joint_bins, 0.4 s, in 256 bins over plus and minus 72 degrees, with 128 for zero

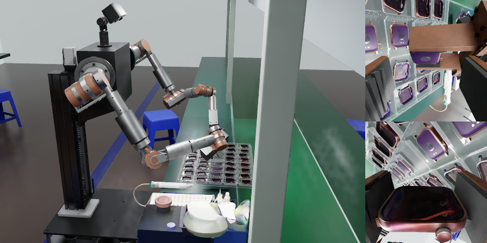R joints -59 76 72 -74 63 79 68, 502 -76 88, 1 71 -71, -69 -51 -52, 46. L joints -123 -92 134 -84 -42 66 -60, 498 -34 135, 7 -71 -70, -1 -70 71, 50. Camera 517 -1776 874, -10 93 -34, 99 10 0

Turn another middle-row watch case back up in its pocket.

124 136 142 127 117 138 199 121 128 128 128 128 128 128 128 177
